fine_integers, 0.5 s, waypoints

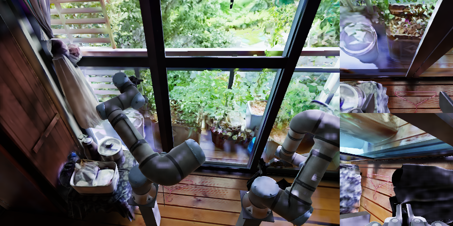R 370 -493 378, 18 76 -62, 10 -64 -76, 9. L 374 394 910, 46 -1 -89, 1 -100 2, 88. Camera -560 -2 1703, 73 16 -67, 15 -99 -7
37040,-49276,37764,-22539,-165,-2540,942,37369,39410,91039,30356,185,7387,8759

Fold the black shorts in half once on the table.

37181,-52977,37170,-21429,-3,-2427,4,37368,39410,91040,30356,185,7387,8760
